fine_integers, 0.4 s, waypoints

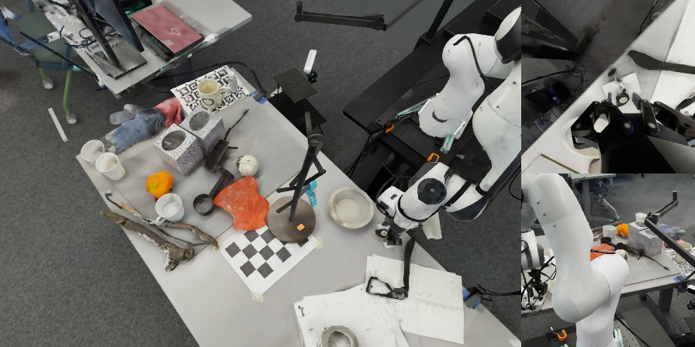R 474 134 26, 0 -1 -100, 75 66 -1, 51. Camera 1023 101 1128, -31 -34 -89, -73 68 0
47421,13421,2641,12859,28663,-153,5097

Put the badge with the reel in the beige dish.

47949,13368,2603,12609,28834,-28,5048
